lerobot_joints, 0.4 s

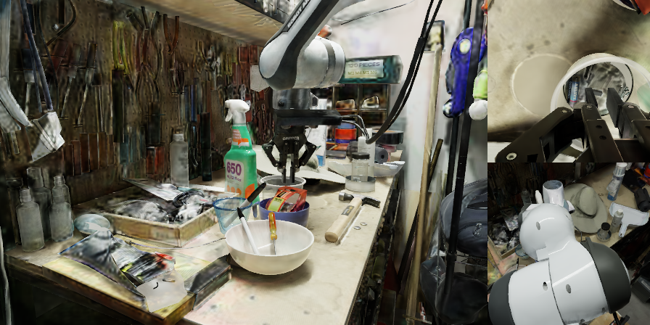R joints 1 25 -29 -107 14 135 20, 586 -280 73, 5 -5 -100, 82 58 1, 18. Camera 306 488 266, 46 -87 -19, -89 -46 -2
{"j1.pos": 1.4, "j2.pos": 25.3, "j3.pos": -29.1, "j4.pos": -107.4, "j5.pos": 14.3, "j6.pos": 134.6, "j7.pos": 19.5, "grip.pos": 21}

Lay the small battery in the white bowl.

{"j1.pos": 1.3, "j2.pos": 28.2, "j3.pos": -27.8, "j4.pos": -108.1, "j5.pos": 16.3, "j6.pos": 136.1, "j7.pos": 20.2, "grip.pos": 20}
